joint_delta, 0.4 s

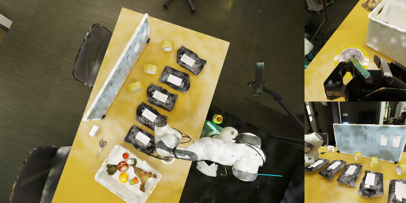R joints 16 -8 2 -144 49 113 49, 329 274 98, -36 62 -69, 87 48 -2, 62. Camera 529 31 1432, 3 -6 -100, -89 -46 0

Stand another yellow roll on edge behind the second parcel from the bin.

R503499504493505518491456
